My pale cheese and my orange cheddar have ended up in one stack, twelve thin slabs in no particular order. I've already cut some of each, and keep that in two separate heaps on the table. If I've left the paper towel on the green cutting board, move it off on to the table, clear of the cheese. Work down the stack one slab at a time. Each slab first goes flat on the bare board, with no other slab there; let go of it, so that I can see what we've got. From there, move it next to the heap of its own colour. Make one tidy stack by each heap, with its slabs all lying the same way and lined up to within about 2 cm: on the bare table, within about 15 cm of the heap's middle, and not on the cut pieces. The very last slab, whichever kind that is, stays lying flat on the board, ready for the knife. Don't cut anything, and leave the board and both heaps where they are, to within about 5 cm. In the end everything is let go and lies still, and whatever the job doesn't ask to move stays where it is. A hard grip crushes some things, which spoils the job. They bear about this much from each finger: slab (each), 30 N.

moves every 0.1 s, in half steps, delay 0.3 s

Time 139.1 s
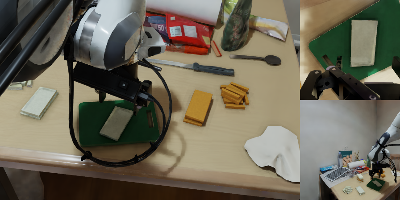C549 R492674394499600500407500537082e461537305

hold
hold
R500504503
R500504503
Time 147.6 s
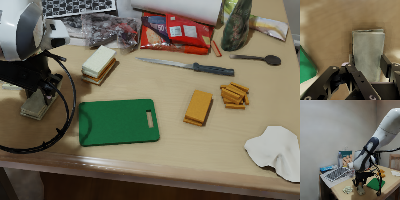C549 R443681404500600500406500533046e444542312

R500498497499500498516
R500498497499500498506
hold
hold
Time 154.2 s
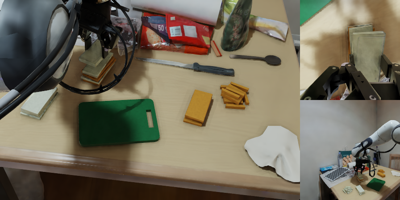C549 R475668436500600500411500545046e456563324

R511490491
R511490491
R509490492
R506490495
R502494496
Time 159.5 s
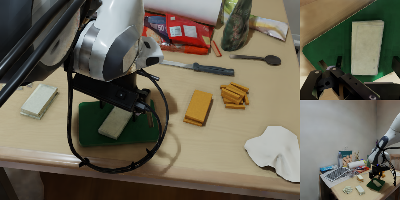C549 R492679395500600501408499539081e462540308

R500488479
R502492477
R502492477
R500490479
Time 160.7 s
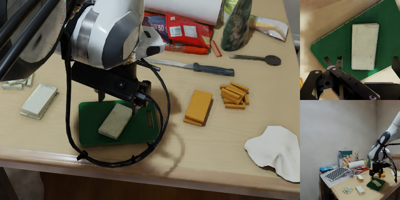C549 R492672393500600500408500539081e460535304

R500502503
R501502504
R501502504
R501502504
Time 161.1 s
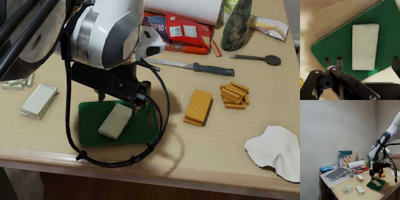C549 R492672393500600500408500540081e460536304

R501502504
R500516500
R497532497
R496552495500502500500
R495568494
R496566501
R498556507
R498538510506502501500
R499520514506502501500
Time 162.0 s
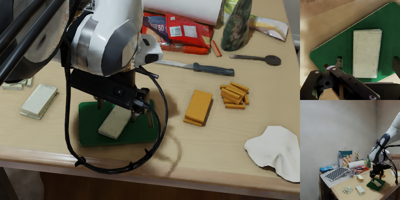C549 R491678390500600498408501540081e461537306

R497510515506502501500
R498506517506502501500
R498506517507502502500
R498506517507502502500
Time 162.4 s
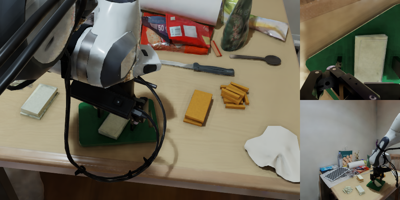C549 R491683389500600497408502540081e461540308

R497506513
R499508508
R501506504
R501504502
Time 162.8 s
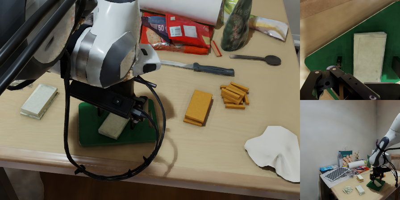C549 R491683391501600499409501540081e461540308

hold
hold
hold
hold
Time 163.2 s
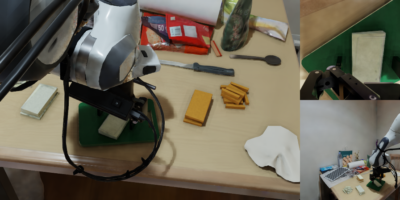C549 R491684391500600500409500542081e461540309

hold
hold
hold
R500500500499498498460
R502500499499498498460
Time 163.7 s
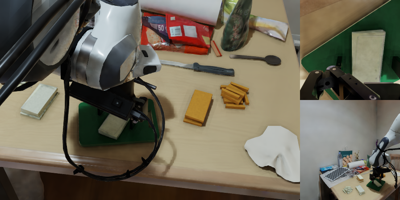C549 R491684392500600500409500542081e462540309

R502500499499500498460
R502500499499500498466
R502500499499500498476
R502500499499500498486
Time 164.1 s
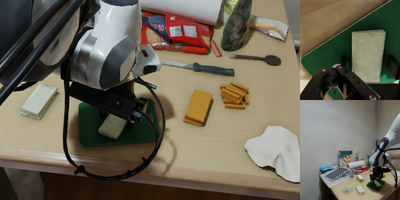C549 R491684392500600500409500541063e462540309

R502500499499500498487
R502500499499500498488
R502500499499500498488
hold
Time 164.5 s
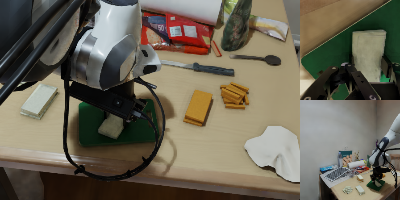C549 R491684392500600500409500541047e462540309

hold
hold
hold
hold
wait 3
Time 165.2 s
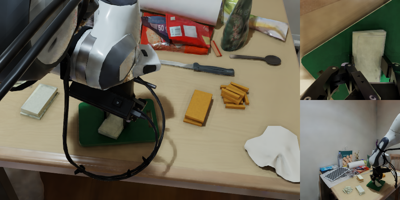C549 R491684392500600500409500541046e461540309

R500484497
R500470497
R471444506
R441418513501498502490
R390418521
R356428527501494502490
R333446528501492502490
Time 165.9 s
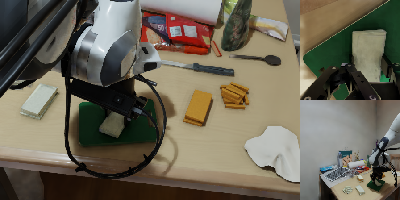C549 R491682392501600499408501540046e460540308

R327462527500492503490
R340472524498494501490
R357474525500496500490
R384490524501496502490
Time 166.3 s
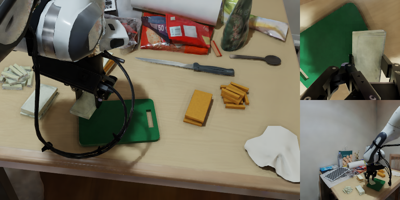C549 R471673398501600500407501537046e453536306

R401506522
R439530514
R469548510
R488548507
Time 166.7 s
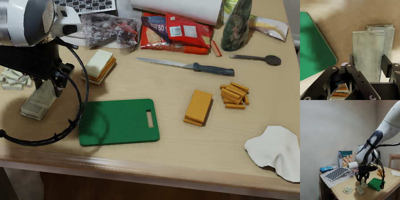C549 R448671402501600500406501533046e445536306

R496540511
R496522514
R494506515
R493498514505502503490
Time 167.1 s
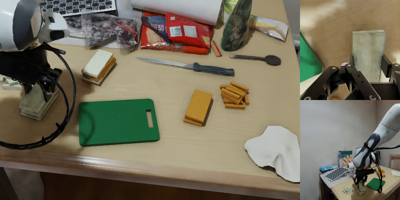C549 R443677402501600498405501533046e443539309

R495496512505502503490
R495496509
R495498509
R494498508
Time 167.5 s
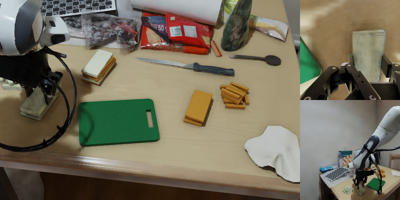C549 R443679403501600498405502533046e443541311

R494498505
R496500501
hold
hold
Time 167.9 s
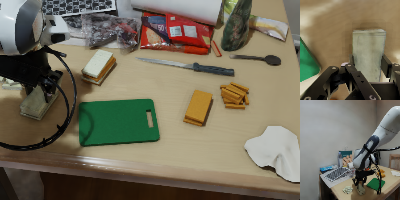C549 R443679404500600499406501533046e444541311

hold
hold
hold
hold
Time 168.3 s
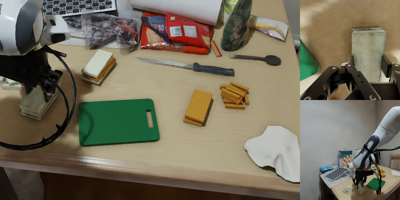C549 R443679404500600500406500533046e444541311

hold
R500498497500500500536
R499498498500500500536
R499498498500500500535
R499498498500500500524
R499498498500500500515
R499498498500500500505
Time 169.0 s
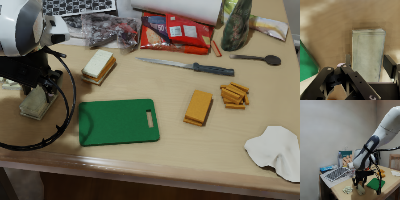C549 R443679404500600500406500533062e444541311

hold
hold
hold
hold
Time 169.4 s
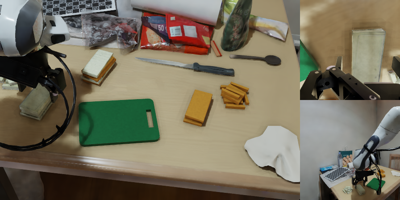C549 R443679404500600500406500533082e444541310

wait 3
R500480500
R502464499
R525442521
R549426537
R588436568496502498500
R617456593
R635478612494500499500
R641500625494500499500
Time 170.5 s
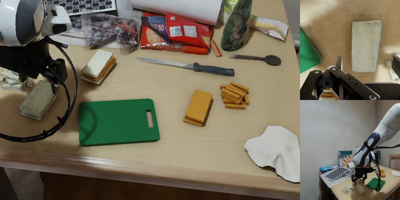C549 R445672408500600502406499535082e445540309

R627524624493500501500
R613540619494498502500
R577564592494496502500
R549582568496496501500
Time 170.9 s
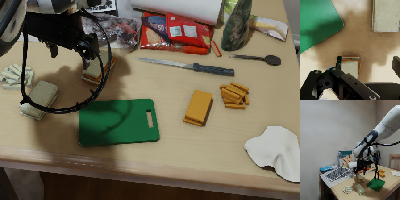C549 R464664421501600502407500538082e451544313

R523578543496494501500
R509566526496494501500
R505540519496494501500
R506522516496494501500
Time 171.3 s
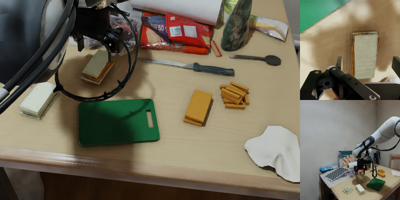C549 R476670432501600502408500539082e456557321

R506510513497494503500
R505508509496494501500
R505508506496494501500
R505510503496494501500
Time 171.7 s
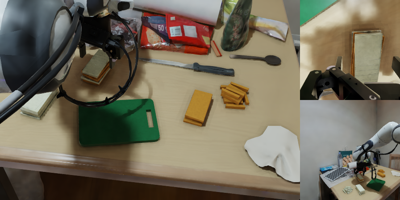C549 R476676434501600501408500539082e457563324

R505510506
R506506508
R506500508
R504496505
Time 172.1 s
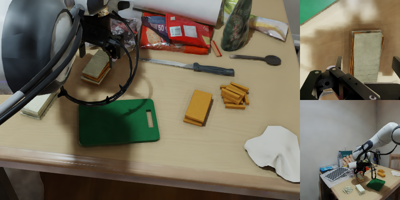C549 R476676434500600500407500538082e457565324

R501494502
R499496498
hold
R497498497
